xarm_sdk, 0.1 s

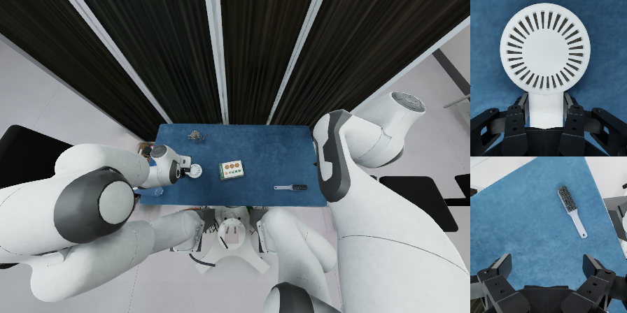R 319 -396 331, -1 1 -100, -89 46 1, 85. L 310 307 34, -1 0 -100, -100 -5 1, 39. Camera 99 -22 884, 35 0 -94, 2 -100 0
right.set_servo_cartesian([319.0, -396.0, 331.1, 179.5, 0.2, -117.5])
right.set_gripper_position(849)
left.set_servo_cartesian([310.4, 307.0, 34.0, 179.2, -0.2, -87.3])
left.set_gripper_position(388)

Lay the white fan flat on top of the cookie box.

right.set_servo_cartesian([318.7, -395.9, 331.1, 179.4, 0.2, -117.4])
right.set_gripper_position(850)
left.set_servo_cartesian([310.5, 306.2, 64.3, 179.2, -0.2, -87.4])
left.set_gripper_position(0)
